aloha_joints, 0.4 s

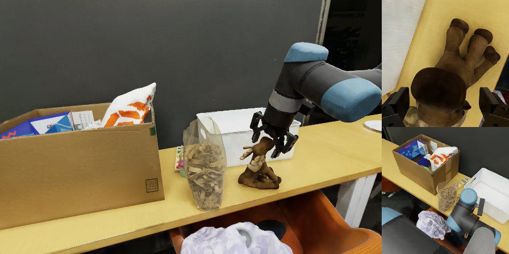R joints -197 -73 123 -160 -89 74, 571 -29 152, 33 -9 -94, -94 -1 -34, 68. Camera 248 447 420, 79 -50 -34, -55 -84 -4
[-3.434, -1.269, 2.148, -2.800, -1.558, 1.286, 0.80]

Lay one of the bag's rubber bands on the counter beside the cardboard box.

[-3.432, -1.321, 2.149, -2.748, -1.559, 1.289, 0.80]
